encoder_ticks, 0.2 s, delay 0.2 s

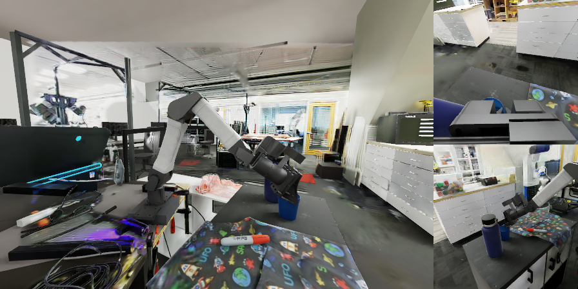R joints -9 111 65 13 -10 2, 505 -45 76, 84 5 -54, -1 -99 -12, 5. Camera 271 -539 319, -6 99 -11, 100 7 1
1949,3310,2787,2195,1929,2066,5

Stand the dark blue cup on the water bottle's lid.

1954,3234,2893,2002,1934,2067,2
